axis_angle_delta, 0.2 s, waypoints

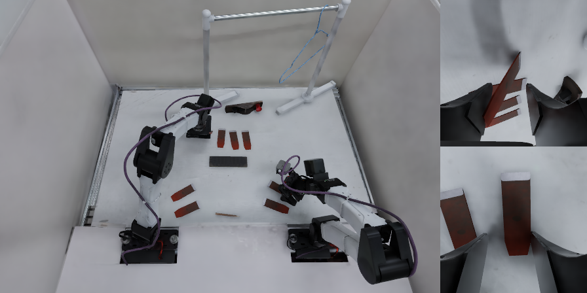R 175 -212 21, 30 54 -79, 83 -56 -6, 54. L 453 104 53, 34 7 -94, 94 -4 34, 43. Camera -162 53 978, 50 -1 -87, -1 -100 0

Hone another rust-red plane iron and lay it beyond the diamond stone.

right position: 1.5 0.3 -0.8; rotation: 0.00 -0.97 0.25 4.1; gripper: 5.6
left position: -3.8 -0.1 -0.5; rotation: -0.55 -0.70 -0.45 1.0; gripper: 4.4
